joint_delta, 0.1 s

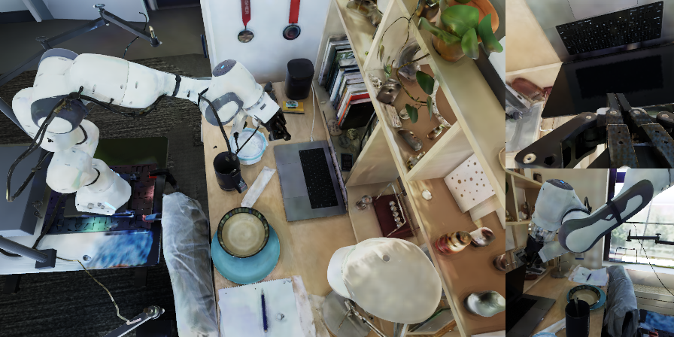R joints -9 6 13 -116 -30 153 38, 699 27 340, 55 -16 -82, 23 97 -3, 5. Camera 543 -564 1273, 3 46 -89, 100 -7 0

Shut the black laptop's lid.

R472661536704611486278496
